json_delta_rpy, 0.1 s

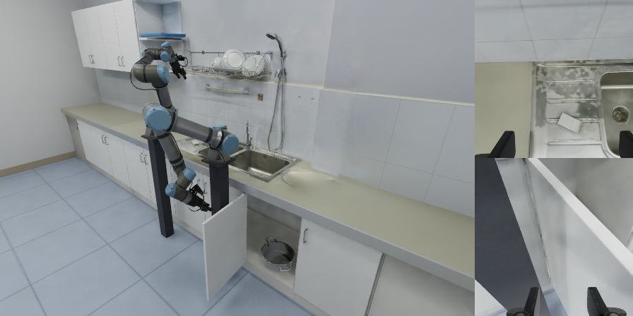R -158 -435 656, 73 -24 -65, -36 -93 -6, 45. L 380 439 1341, 48 0 -88, -1 -100 0, 87. Camera -1088 -1492 1600, 69 61 -39, 66 -75 0

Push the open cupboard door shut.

{"right": {"position": {"x": 5.9, "y": -1.8, "z": -17.7}, "rotation": {"roll": -1.0, "pitch": 0.1, "yaw": -5.1}, "grip": 0.52}, "left": {"grip": 1.00}}
